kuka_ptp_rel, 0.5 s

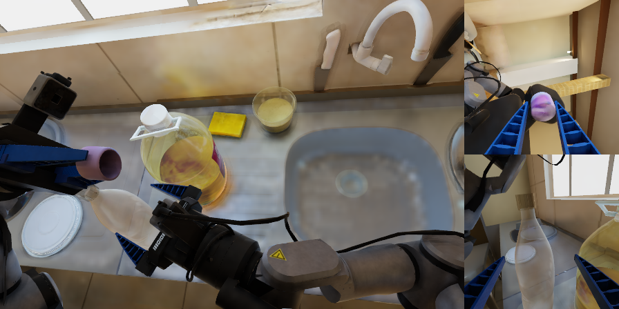R joints -60 -14 63 -122 3 46 -33, 275 289 248, 36 93 -3, 93 -36 -9, 100. L joints -26 67 30 -100 163 80 51, 256 204 487, -2 -99 16, -12 16 98, 37. Camera 150 1 706, 46 24 -86, 11 -97 -21

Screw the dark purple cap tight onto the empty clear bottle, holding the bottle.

R: PTP_REL {A1 -1.43, A2 2.92, A3 -0.06, A4 0.13, A5 -8.27, A6 7.36, A7 -9.94}
L: GRIP(0.0)
